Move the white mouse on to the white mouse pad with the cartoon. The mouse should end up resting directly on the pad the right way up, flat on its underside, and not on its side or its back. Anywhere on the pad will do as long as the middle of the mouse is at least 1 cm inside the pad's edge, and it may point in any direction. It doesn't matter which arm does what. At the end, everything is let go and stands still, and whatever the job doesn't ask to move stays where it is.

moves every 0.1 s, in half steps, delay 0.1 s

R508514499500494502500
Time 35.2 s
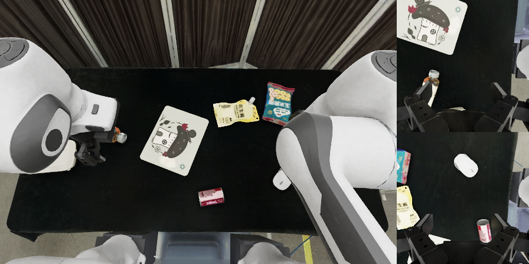C569 R558638288499600497496497400085e552552172 L434638294501600497495497400085e427552178

R516530497500486502500
R539568493499470506500
R559606489497458508500
R578644485497444512500
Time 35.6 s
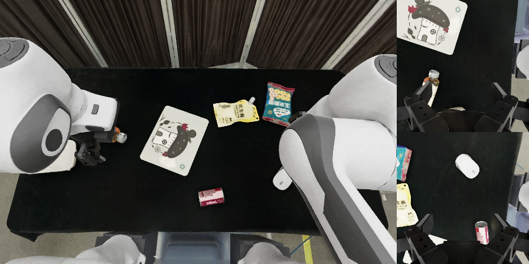C569 R561643287497600497507497400085e554551174 L434638294501600497495497400085e427552178

R584664483495434512500
R582672483495426514500
R576674485495422514500
R563662489495424512500
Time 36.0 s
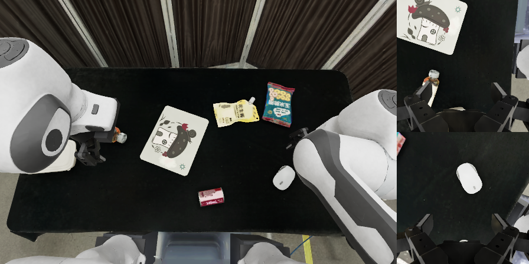C569 R572662285492600495536498407085e558548182 L434638294501600497495497400085e427552178

R555650493493428511500
R541630496493438507500
R530612499493448505500
R520584506496466504500
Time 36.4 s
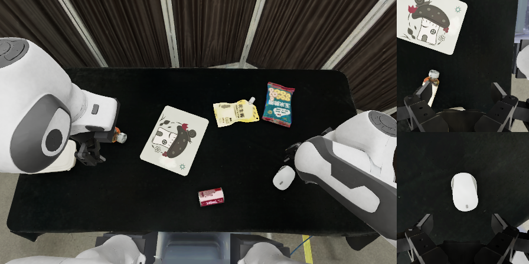C569 R581684282488599489567500426085e563544203 L434638294501600497495497400085e427552178

R513562509498480502500
R509540511498490500500
R505524510
R501514510
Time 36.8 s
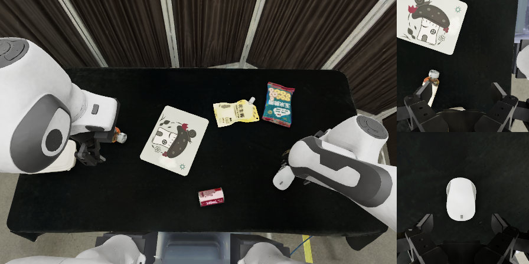C569 R582691282489598487573499432085e563544213 L434638294501600497495497400085e427552178

R501510508
R499508508
R502508504
R500506502
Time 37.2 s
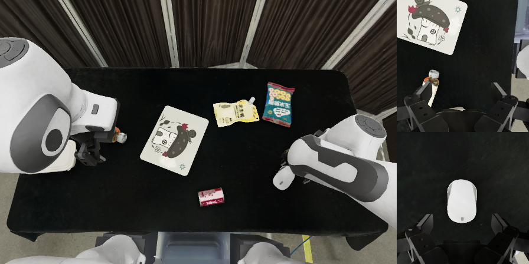C569 R582691283488598487574500432085e563544215 L434638294501600497495497400085e427552178

R500504502
hold
hold
hold
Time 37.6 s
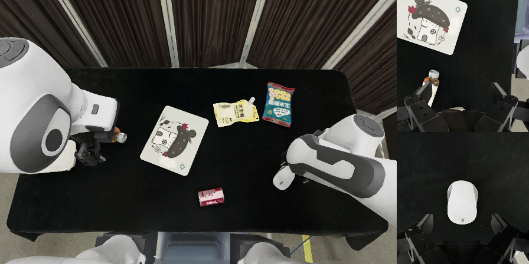C569 R582692283489598487574499432085e563545217 L434638294501600497495497400085e427552178

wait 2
R496512496
R495524493
R489548489
R485568483
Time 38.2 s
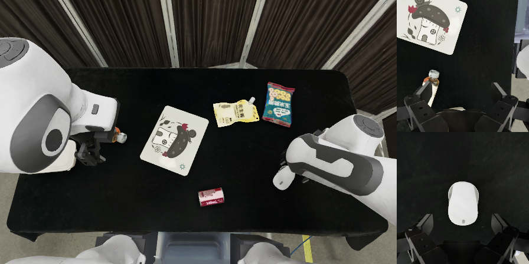C569 R582693284488599488573500432085e563545219 L434638294501600497495497400085e427552178

R486572481
R490570479
R493554483
R495540490
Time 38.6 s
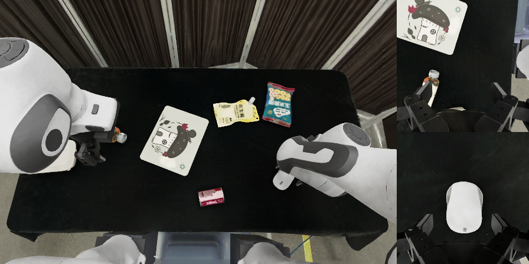C569 R580702282488598488573501432085e561546228 L434638294501600497495497400085e427552178

R495524493
R494512497
R492506499
R492502501
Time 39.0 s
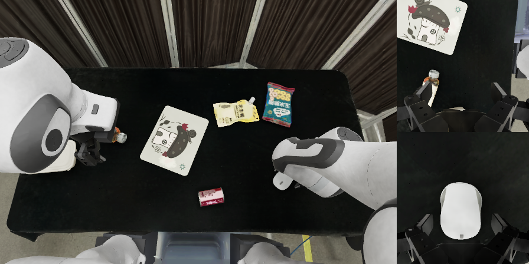C569 R581706281489598487573499432085e559548234 L434638294501600497495497400085e427552178

R492502501500500500460
R492502501500500500460
R494502501500500500460
R496502500500500500460
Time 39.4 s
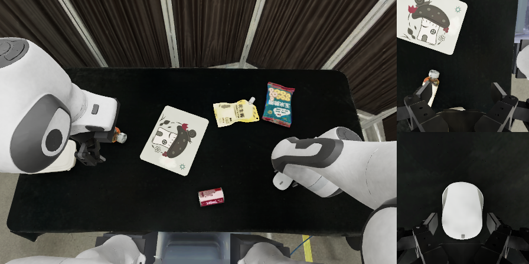C569 R580706281488598487573500432068e559548234 L434638294501600497495497400085e427552178

R500502498500500500460
R500502496500500500460
R502488498500500500460
R504474500500500500460
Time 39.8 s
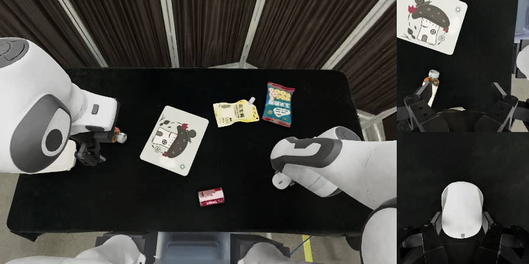C569 R579706281488599487574500432057e559548233 L434638294501600497495497400085e427552178

R510436505
R513400509
R513386509
R511388507504504504490
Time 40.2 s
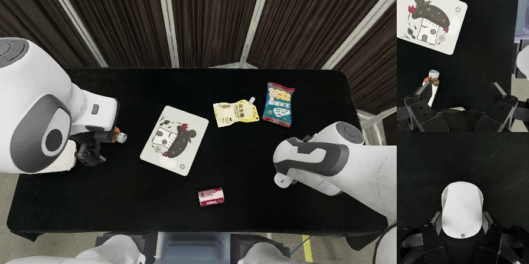C569 R580701283490599486575498434057e560547228 L434638294501600497495497400085e427552178

R508418499502504504490
R505448490
R503472486
R505484484
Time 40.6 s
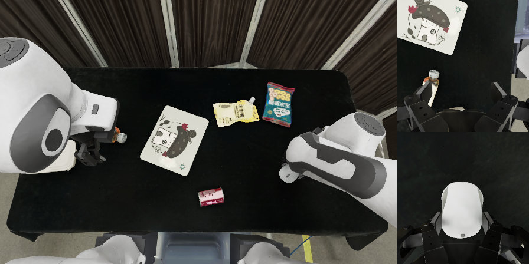C569 R581691285488599489574502433057e563544215 L434638294501600497495497400085e427552178

R507488485
R507488485
R507488489
R505488494
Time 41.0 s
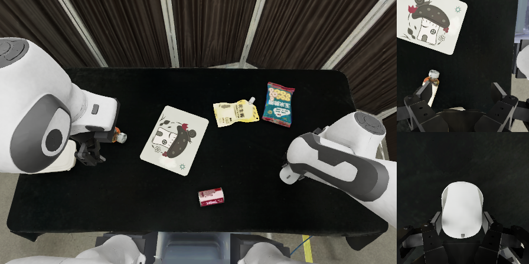C569 R581690284488598487574500433057e563544214 L434638294501600497495497400085e427552178

R502492496
R500496498
hold
R498504498
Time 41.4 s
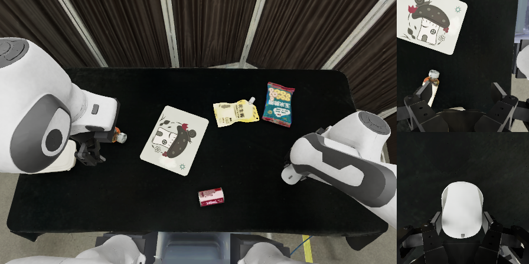C569 R582688283488598487574500432057e564544212 L434638294501600497495497400085e427552178

R498504498
R498504498
R498504500
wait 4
R483492511
R468480517
R422464539
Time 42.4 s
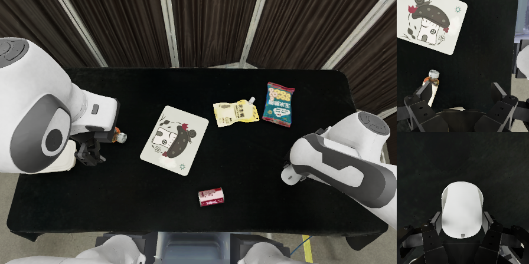C569 R581689283488598487574500432057e563544211 L434638294501600497495497400085e427552178

R384450558
R347448575
R326452587
R317464590
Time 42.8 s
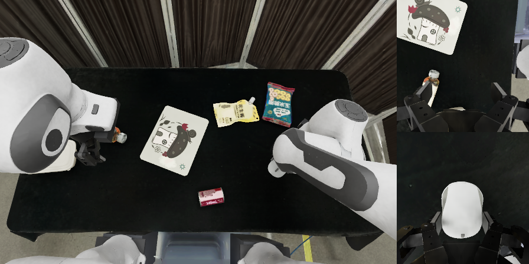C569 R566683290490599487574499433057e561544211 L434638294501600497495497400085e427552178

R317476590
R321490593
R323500595496504502490
R323506597494504501490
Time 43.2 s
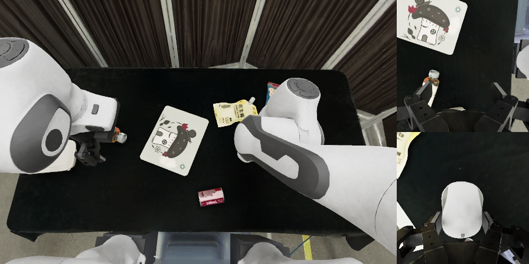C569 R539678302489599490574501433057e556544216 L434638294501600497495497400085e427552178

R321510599494502501490
R317516600494502501490
R314520602494502503490
R321536599494502503490
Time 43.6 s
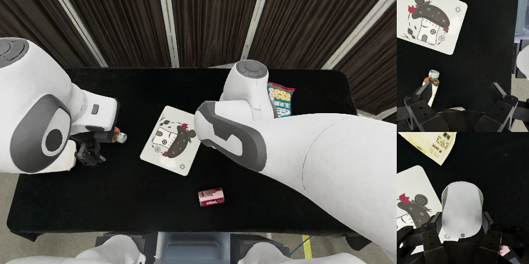C569 R510679316490599490574501433057e545548231 L434638294501600497495497400085e427552178

R327550597494502503490
R348570587494502503490
R365586577494504503490
R396598561494504503490
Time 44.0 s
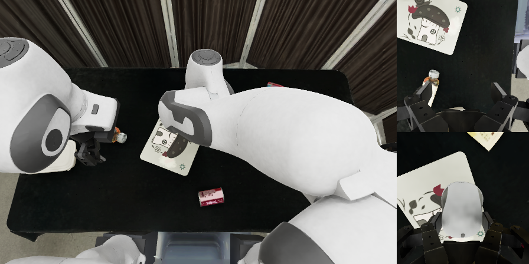C569 R491684326490599489575501433057e535554243 L434638294501600497495497400085e427552178

R419602551496504504490
R442592541
R457580534
R467558527
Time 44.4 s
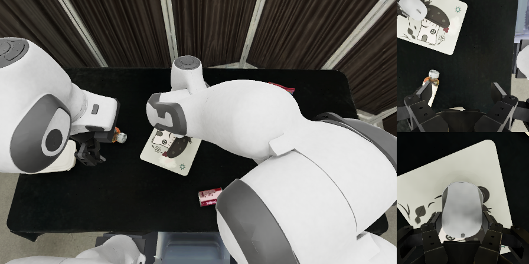C569 R481699330491599487574498433057e528564255 L434638294501600497495497400085e427552178

R472540522
R474520518501502506490
R477506516501502506490
R477500516501502506490
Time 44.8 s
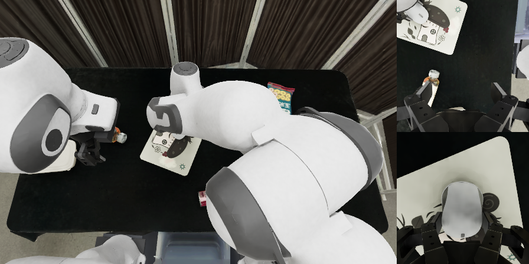C569 R480705331491599486574497433057e525568259 L434638294501600497495497400085e427552178

R479498514501502506490
R479500512501502506490
R479500512
R483502511
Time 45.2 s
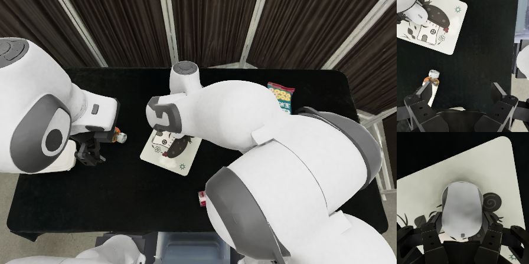C569 R479705332490599487574498432057e525568259 L434638294501600497495497400085e427552178

R489502509
R493502505
hold
hold
